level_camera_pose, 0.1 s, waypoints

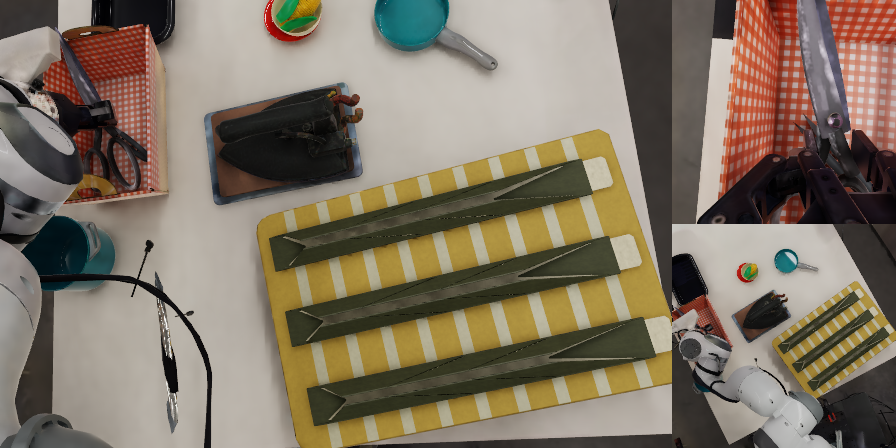R -505 720 296, -7 94 33, 99 2 17, 34. Camera 784, -17 97 17, 98 18 0
R374680324493594533599502517034

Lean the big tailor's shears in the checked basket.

R373681323491594532599503516001
